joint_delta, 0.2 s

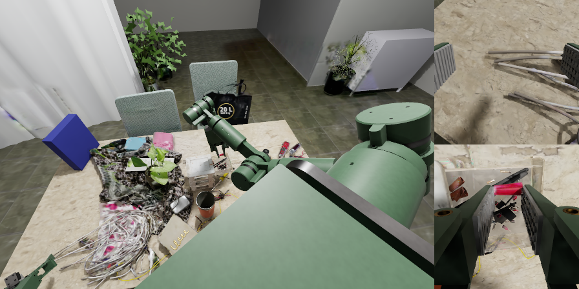R joints 144 -105 94 49 -21 -109 -146, 536 -433 178, -8 -15 -99, -48 -86 17, 24. L joints -79 -90 105 -100 18 45 -21, 608 417 126, 73 0 -69, 0 -100 0, 85. Torso joints 319. Base. Head -40 49. Camera 102 -41 920, 51 -43 -75, -64 -76 0

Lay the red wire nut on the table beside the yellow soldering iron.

R486505471528520488510495 B500500500
